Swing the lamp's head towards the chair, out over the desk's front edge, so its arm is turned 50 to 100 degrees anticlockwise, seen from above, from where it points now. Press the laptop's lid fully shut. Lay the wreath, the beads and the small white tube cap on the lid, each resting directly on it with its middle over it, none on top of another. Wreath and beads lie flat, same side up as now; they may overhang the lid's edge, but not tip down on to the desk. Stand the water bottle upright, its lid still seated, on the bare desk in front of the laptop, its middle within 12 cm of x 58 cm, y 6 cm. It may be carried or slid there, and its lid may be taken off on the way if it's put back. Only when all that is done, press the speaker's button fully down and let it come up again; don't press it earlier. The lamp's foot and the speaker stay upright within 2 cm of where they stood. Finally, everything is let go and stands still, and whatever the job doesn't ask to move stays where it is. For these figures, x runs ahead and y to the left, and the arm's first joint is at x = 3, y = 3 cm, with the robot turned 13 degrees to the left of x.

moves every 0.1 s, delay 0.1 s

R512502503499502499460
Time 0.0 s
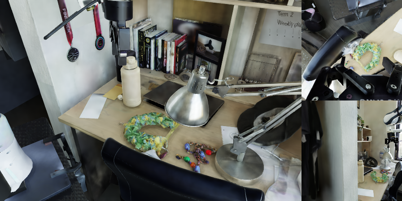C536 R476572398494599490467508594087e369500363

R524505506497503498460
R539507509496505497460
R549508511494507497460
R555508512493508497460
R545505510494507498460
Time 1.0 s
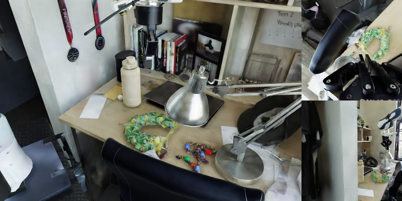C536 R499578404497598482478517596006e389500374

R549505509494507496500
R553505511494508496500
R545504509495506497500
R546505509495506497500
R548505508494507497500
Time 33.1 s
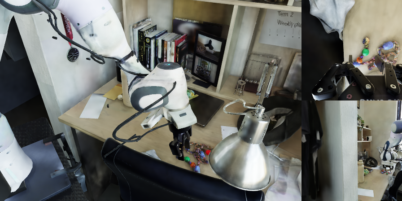C536 R532659389521597489548499588057e431522391

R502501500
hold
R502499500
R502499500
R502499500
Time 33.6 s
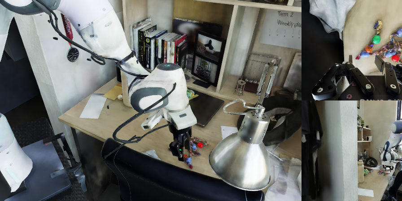C536 R532660388521597489548499588057e431522392

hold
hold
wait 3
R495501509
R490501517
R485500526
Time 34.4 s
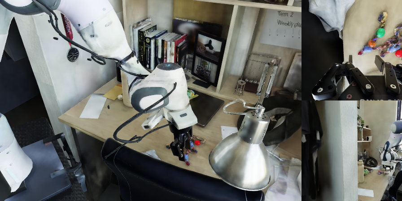C536 R533659389522597489547499588057e431522392

R481500530500501500500
R479500529
R479499523500503500500
R482497516500504500500
R484496512500504500500
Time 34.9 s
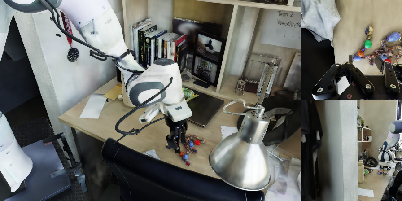C536 R529661399522597489546500589057e429522396

R485495509500503500500
R484495508
R484495508
R484495508500503500500
R484494509500503500500
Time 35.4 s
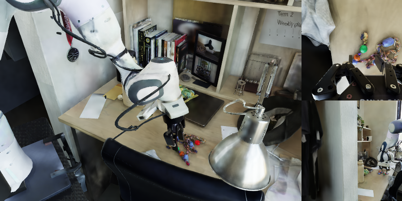C536 R528661402522597489546500589057e428522398

R485494506500503500500
R486494504
R487494501
R488494500
R488494500
